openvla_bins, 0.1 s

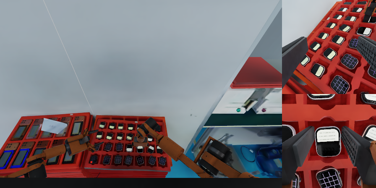R -6 367 937, -2 54 84, 100 3 1, 42. L -249 259 818, 59 -2 80, 49 80 -34, 72. Base. Camera 926, 0 -69 -72

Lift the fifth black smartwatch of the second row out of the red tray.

128 128 128 128 128 128 154 128 128 128 128 128 128 253 128 128 128
